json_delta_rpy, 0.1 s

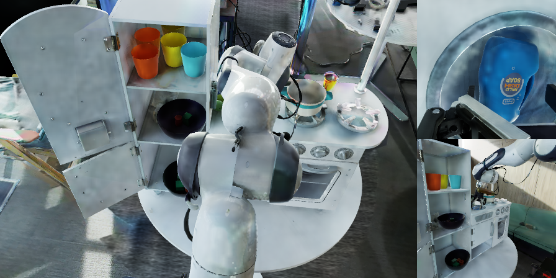R 697 14 442, 12 20 -97, 28 93 23, 79. Camera -204 -18 1320, 65 12 -75, 19 -98 1

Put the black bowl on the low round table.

{"arm": {"position": {"x": -1.2, "y": -2.0, "z": 9.6}}}
